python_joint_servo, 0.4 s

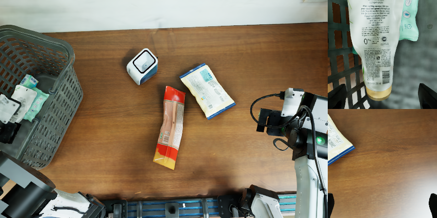R joints -20 56 54 -54 -3 -9, 245 -325 214, 54 -13 -83, -16 -99 4, 97. L joints 49 99 72 -37 8 73, 287 547 134, 39 23 -89, -35 -86 -37, 74. Camera 15 30 919, 36 -2 -93, -5 -100 0
right.servo_j([-0.349, 0.984, 0.937, -0.950, -0.057, -0.163])
right.gripper.move(0.097)
left.servo_j([0.856, 1.729, 1.256, -0.654, 0.147, 1.276])
left.gripper.move(0.074)

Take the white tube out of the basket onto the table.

left.servo_j([0.863, 1.764, 1.252, -0.617, 0.142, 1.280])
left.gripper.move(0.073)
